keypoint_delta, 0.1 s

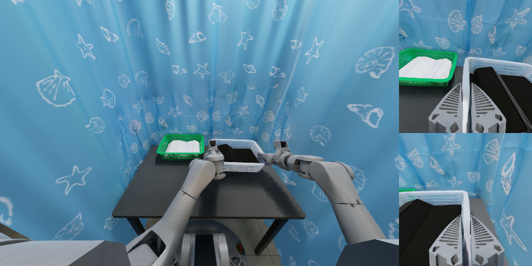R 413 511 590, -1 55 84, 100 5 -2, 24. L 88 508 596, 8 54 84, 99 -11 -3, 25. Base. Camera 656, 0 51 86, 100 0 0

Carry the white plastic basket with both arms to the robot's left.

R497502489525501498476499499 L497500489475504500525498498 B500500500
